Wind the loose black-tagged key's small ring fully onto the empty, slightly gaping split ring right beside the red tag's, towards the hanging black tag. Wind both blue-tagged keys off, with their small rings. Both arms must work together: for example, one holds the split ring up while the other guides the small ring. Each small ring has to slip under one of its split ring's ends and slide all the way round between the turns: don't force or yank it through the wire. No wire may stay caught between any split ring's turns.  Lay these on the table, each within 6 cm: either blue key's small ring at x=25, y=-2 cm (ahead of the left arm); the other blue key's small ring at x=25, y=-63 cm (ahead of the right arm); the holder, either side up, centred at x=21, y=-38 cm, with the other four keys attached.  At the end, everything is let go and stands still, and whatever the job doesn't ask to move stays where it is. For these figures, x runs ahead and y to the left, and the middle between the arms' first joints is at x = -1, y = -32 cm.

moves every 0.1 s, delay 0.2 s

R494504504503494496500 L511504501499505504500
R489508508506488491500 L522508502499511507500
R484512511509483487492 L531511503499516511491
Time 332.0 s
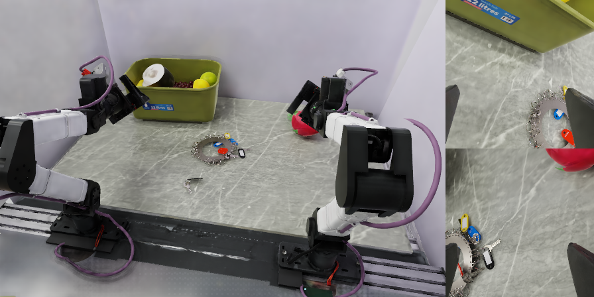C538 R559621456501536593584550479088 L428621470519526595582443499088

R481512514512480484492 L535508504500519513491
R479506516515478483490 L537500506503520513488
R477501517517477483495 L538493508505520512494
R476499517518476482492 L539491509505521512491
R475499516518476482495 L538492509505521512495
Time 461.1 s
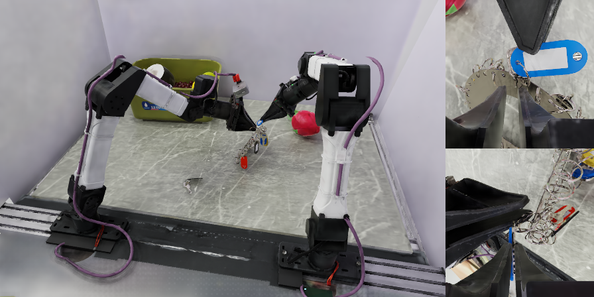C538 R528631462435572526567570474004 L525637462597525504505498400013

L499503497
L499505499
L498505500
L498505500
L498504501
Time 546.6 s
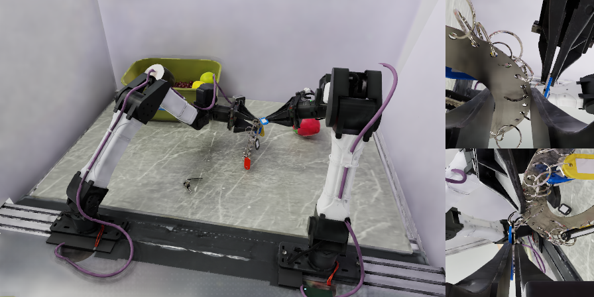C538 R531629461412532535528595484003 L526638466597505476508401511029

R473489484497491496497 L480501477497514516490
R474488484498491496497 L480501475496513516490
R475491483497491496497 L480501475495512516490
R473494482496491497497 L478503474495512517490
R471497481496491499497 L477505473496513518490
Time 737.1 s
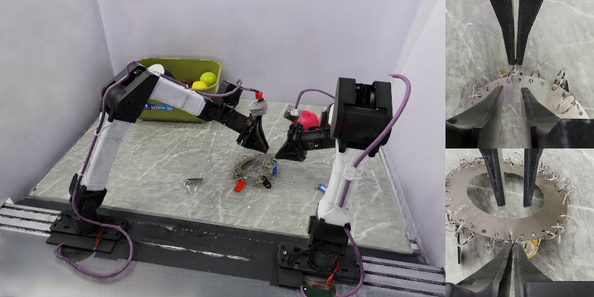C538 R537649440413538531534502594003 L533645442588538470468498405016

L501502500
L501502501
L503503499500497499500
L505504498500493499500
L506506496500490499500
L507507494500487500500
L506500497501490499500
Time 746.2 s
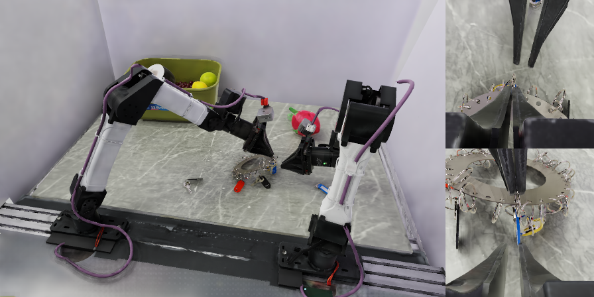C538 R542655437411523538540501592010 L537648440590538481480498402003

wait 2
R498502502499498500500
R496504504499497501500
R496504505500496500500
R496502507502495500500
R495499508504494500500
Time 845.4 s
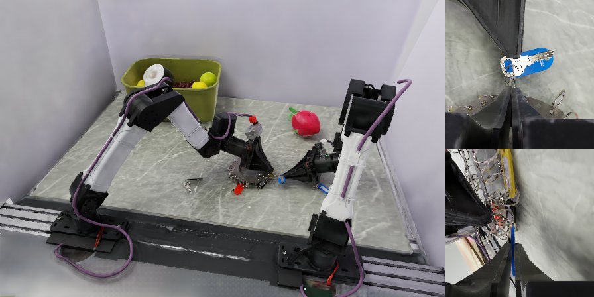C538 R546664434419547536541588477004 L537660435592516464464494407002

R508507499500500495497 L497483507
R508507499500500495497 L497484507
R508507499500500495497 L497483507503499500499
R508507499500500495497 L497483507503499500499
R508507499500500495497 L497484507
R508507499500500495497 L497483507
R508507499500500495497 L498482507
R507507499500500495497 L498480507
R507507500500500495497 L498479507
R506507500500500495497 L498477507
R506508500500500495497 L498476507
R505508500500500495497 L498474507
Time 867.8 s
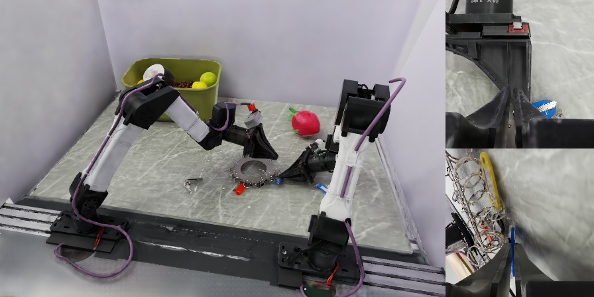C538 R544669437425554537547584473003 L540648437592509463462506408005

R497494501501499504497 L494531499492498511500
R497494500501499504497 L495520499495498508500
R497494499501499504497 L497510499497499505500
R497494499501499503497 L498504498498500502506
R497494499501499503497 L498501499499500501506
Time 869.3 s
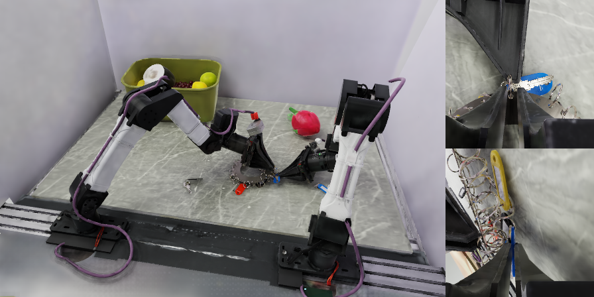C538 R543667437422551537545586475004 L538658437592517464465493407010

L501496500
L501496500
L501496501
L501496501
L501496501
L501496500
L501496500
L501496501
L501496501
L501497501
L501497500
L501497501
R503498499 L500496501501500499506
R506497498 L499495501501500499506
R508496497 L498494502501500499505
R510496496 L497494501
R510496495500499500497 L496496500
R511496494 L495498499
R510493495499498501497 L494500499
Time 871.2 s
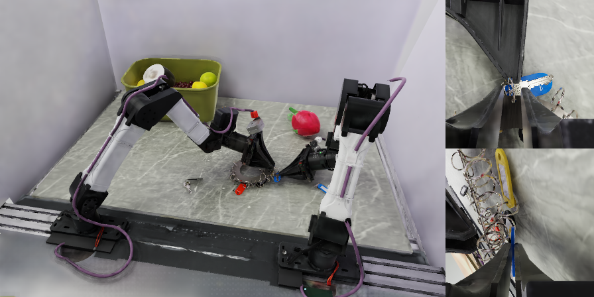C538 R543666437422551536545586475004 L538656437592517465465494406016

R507491494 L493501500
R506489495498499503497 L492502501
R504489493497499504497 L491502502
R502487494496500505497 L491502502
R500485496497500505497 L492502502
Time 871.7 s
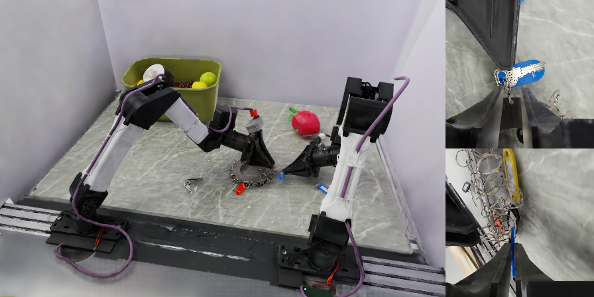C538 R546663438422552535546586476004 L537655436592516465465495406016

R497483497497501506497 L492503502
R496482498496501506497 L493503501
R494482500496501507497 L493504501
R493482501495502507497 L493503501
R492483501494502507497 L495502501
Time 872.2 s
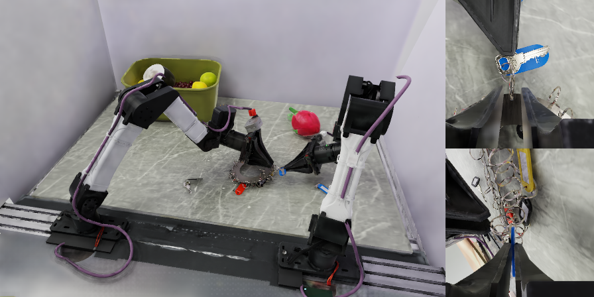C538 R546659438421551534544586474004 L536655437592516465465494406016

R490483500494501507497 L497501500
R492486501496501506497 L498500499
R493487500496501506497
R494488499496501506497 L498500499500500500500
R493487500496501506497
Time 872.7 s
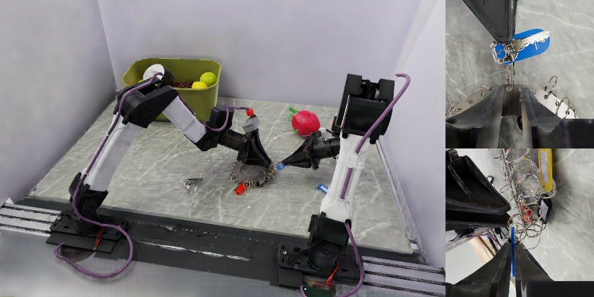C538 R544655439420549533541586470004 L535655438592516464465495407016

R493486501497500506497 L498501500500500499500
R493486501497500507497
R493485501497500507497 L499499501
R494488500498501506497 L500498501
R495491498498501506497 L501498501
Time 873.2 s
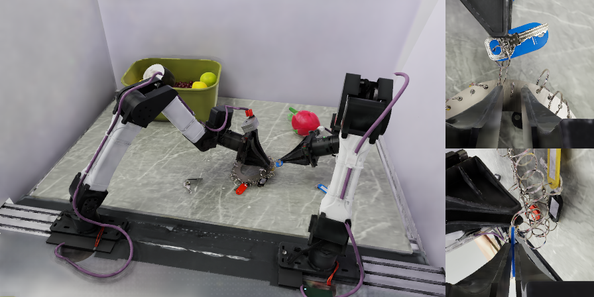C538 R543653440419549532539586468004 L534656437592516464464494407016

R496492498498501506497
R497493498499501505497
R497493498499501505497
R497494498499500505497
R497494497499500504497
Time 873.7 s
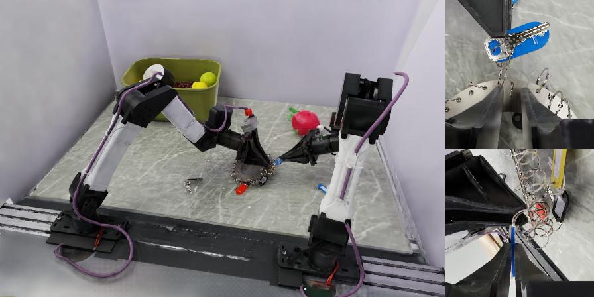C538 R543651440418548531538586467004 L534655438592515464464496407016

R498495497499500504497
R498496498499500503497 L500503500
R499497498 L500503500
R499498499 L500503500
L499504500
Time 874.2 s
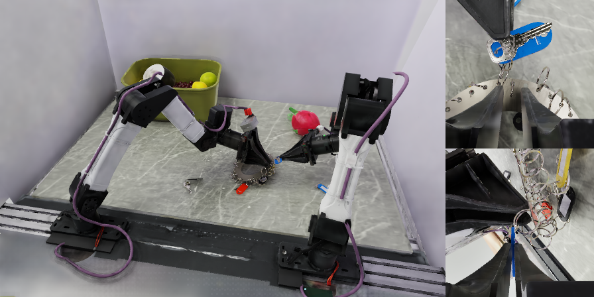C538 R542650440417546531536587466004 L534654437592514464464497407016

L499503500
L500504500
L500503501
L499504500
L500504500
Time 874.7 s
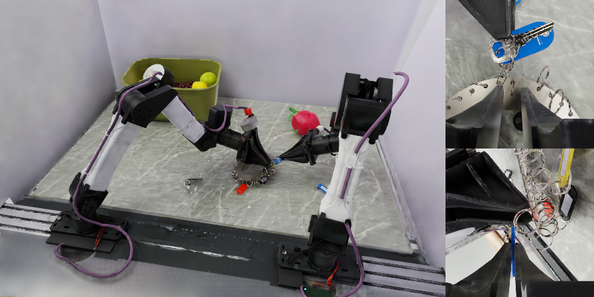C538 R542650439417546531535587466004 L534654437592514464464497407016

L500504501
L499504500
L500503500
L500503500
L500503500
L500503500
L500502500
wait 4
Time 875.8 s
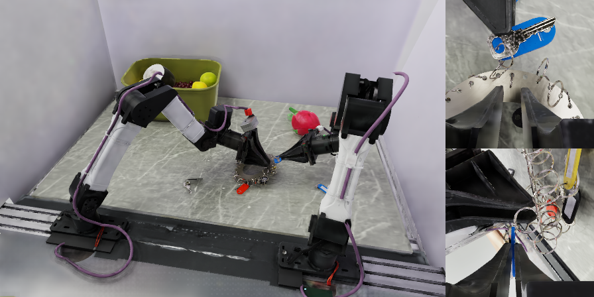C538 R542650439416545531534588466004 L534655437592515464464495407016

hold
R500499501501498499497 L500498502500502499500
R500498501501495499497 L500495503500504499500
R500496502502492499497 L500493505500506499500
R500495503503490499497 L499492505501508499500
R498498501502489499497 L499493504501509499500
R496500498501489498497 L498494501502511498500
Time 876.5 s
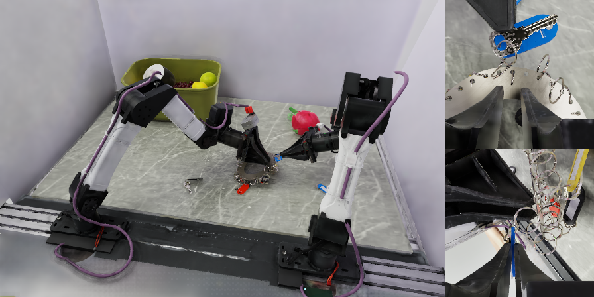C538 R542648440415544529535588469004 L534653439592515463463494407016

R496501497501488497497 L499493501502512498500
R497502496501488496497 L499494501502512497500
R498503496501488496497 L499494501502512497500
R498504495500488496497 L498496500502512497500
R499507494499490496497 L498499499502511497500
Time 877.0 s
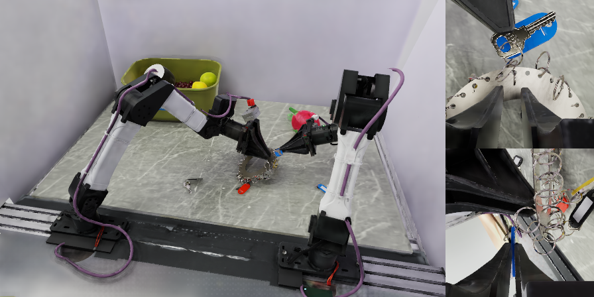C538 R541644442412542522537590477004 L534649441588516456457493410016

R500509494498492495497 L498501498502508496500
R500510493498495495497 L498502497502507496500
R501511494498496495497 L499503497503506496500
R501511495498496495497 L499503498503505496500
R501511495498496495497 L500502499503504496500
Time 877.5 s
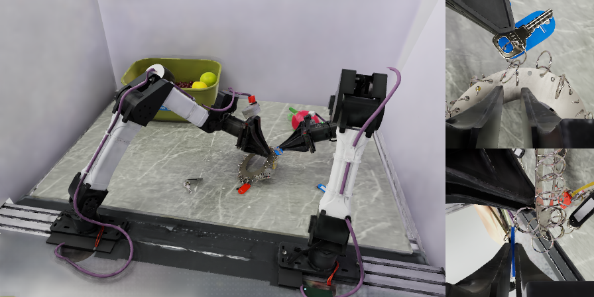C538 R540643442410541517538591481004 L534648442586516451451492413016

R501511495498496495497 L500502499502504497500
R502510496498497495497 L501500500502502497500
R502507498499498496497 L501498501502501497500
R502505499499499497497 L501496501
R502504500 L501495501
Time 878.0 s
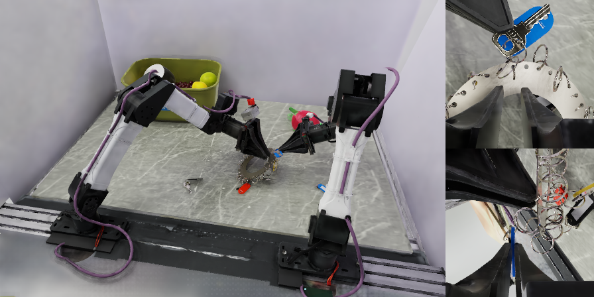C538 R540644441411543514540590481004 L533650441584515448448493415016

R501503500 L501496501
L500497501
hold
hold
hold
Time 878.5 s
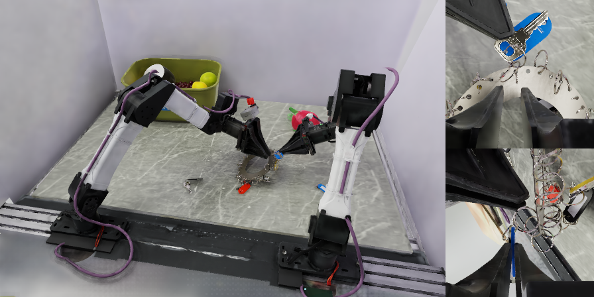C538 R541645440412545513542589480004 L534649441584514448448496415016

hold
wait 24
R501499500502503500497 L501499501500500500506
R501500500503506500497 L502498502500500500506
R501499500504508500497 L503498503500500500505
R502495501506509500497 L504497504
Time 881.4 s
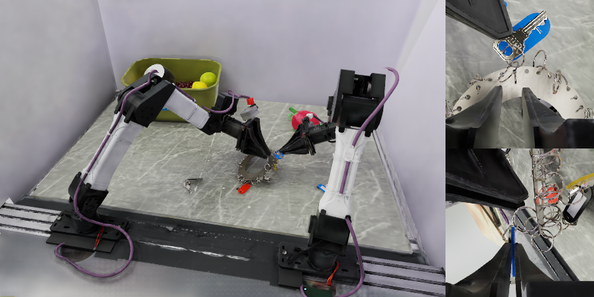C538 R541646441412545514542589480004 L534649441584514448448496415020

R503492505509510500497 L505496504
R504492506509511501497 L506495506
R505493506509511501497 L507495507
R506493507509511501497 L508495507
R505493507507509501497 L508498505
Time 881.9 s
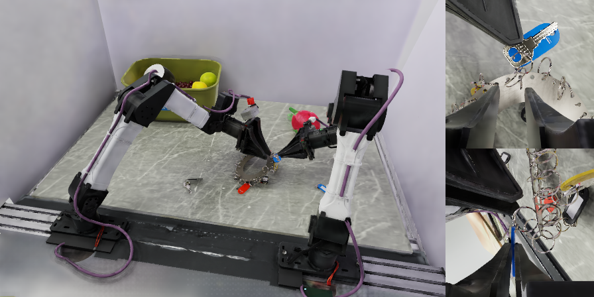C538 R540647439413545523541589480004 L534649441584514448448495415022

R504493507506506501497 L508501503
R504493507505504500497 L508503501
R503494505504502500497 L509505500
R503494502503502501497 L509505500
R502494501503502501497 L509505500
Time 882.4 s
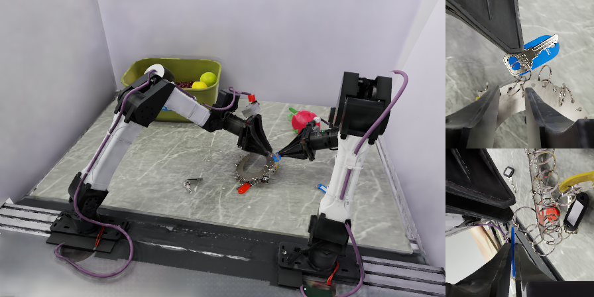C538 R540647441415543531539590480004 L535647442584514448448496415022

R502494500503501500497 L509505500
R502495500 L508506501
R501497501 L507507501
L504510500
L502511498
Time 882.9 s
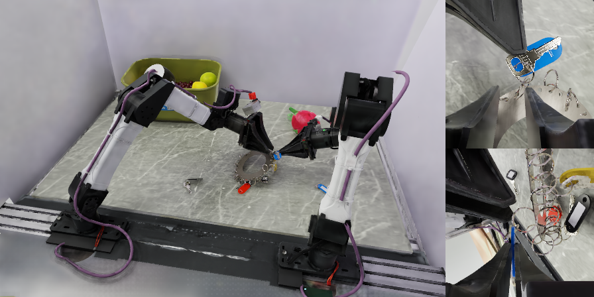C538 R541646441416542533538591482004 L536645443585513448448497415022

L502508498
L501502498
hold
L500498500
L500498501
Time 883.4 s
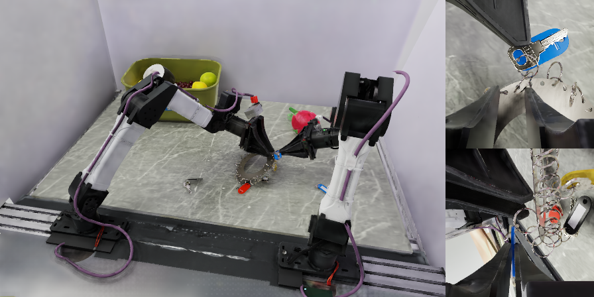C538 R541645441416542533538591482004 L537649443584514448448495414022

L500498501
L500498501
L500498501
hold
hold
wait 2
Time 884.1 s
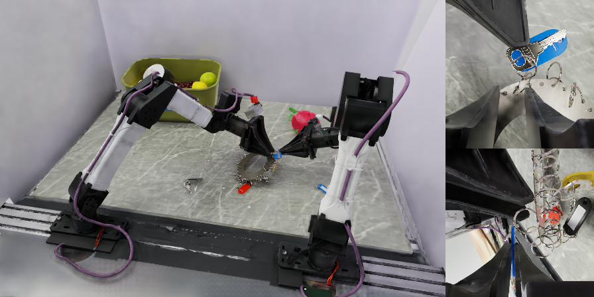C538 R541645441416542533539591483004 L537649443584514448448496414022

hold
L499499499
L498499497
L497499497500501500491
L497499496500500500491
L496499496500500500490
R500501498 L496499496
R499501498 L496499496
R500501498 L497499496
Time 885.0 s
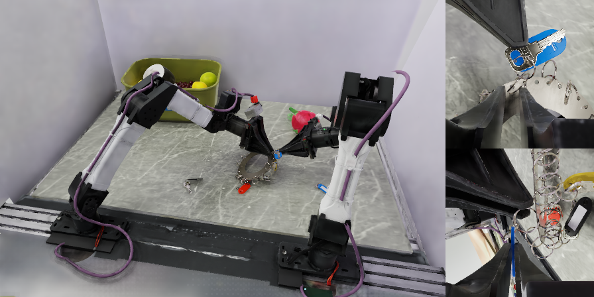C538 R541645441416542533539591483004 L537649443584514448448496414011

R500501497 L496499496
R500501497 L497498496
R500501497 L498495498
R499501497 L499494498
R499501497 L500494499500500500490
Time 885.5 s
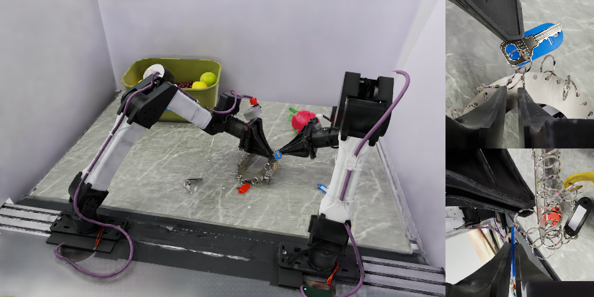C538 R541645441416542533539591483004 L536650442584514448448495414011

R499501496 L500494499500500500490
R499501497 L500496499
R500500498 L500498499
hold
L500502499
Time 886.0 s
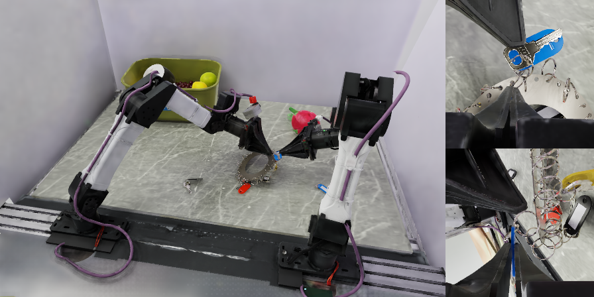C538 R541646440416542533538591482004 L536648442585514449448497414000

L500502499
L500502500
hold
hold
hold
